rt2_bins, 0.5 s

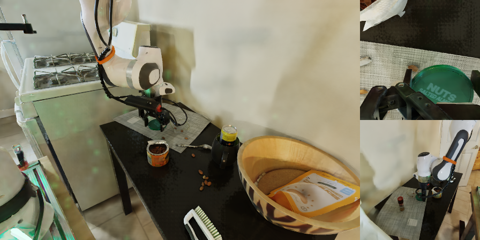R 498 109 56, 0 -1 -100, -32 95 -1, 80. Camera 108 -429 515, 61 59 -53, 71 -70 4

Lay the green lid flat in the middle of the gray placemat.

0 179 130 137 129 129 196 83
